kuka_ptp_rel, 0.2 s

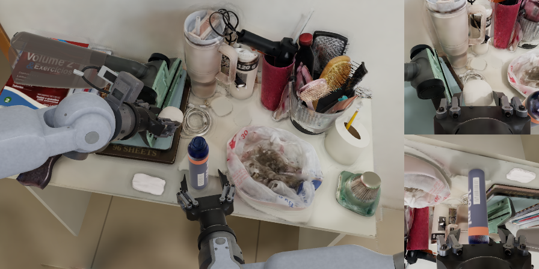R joints 35 56 -95 132 -82 -21 -74, 478 -11 163, 85 29 -44, -32 95 1, 71. L joints -42 -42 80 -104 -118 33 -31, 601 85 170, 56 -31 -77, -49 -87 0, 56. Camera 131 -71 965, 48 8 -87, 17 -99 0

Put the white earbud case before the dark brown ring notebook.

R: GRIP(72.4)
L: PTP_REL {A1 -0.91, A2 7.87, A3 3.65, A4 -6.28, A5 4.65, A6 -1.20, A7 2.35}
L: GRIP(15.3)
